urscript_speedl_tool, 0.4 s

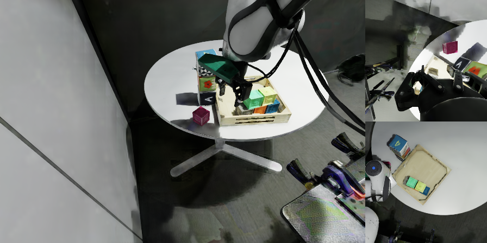R 134 416 507, -4 100 0, -54 -2 84, 75. Camera 568, -6 71 70, 100 9 0

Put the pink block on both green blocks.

speedl(in_tool([0.108, 0.169, 0.077, 0.00, -0.01, -0.33]), a=5)
rq_move(40)
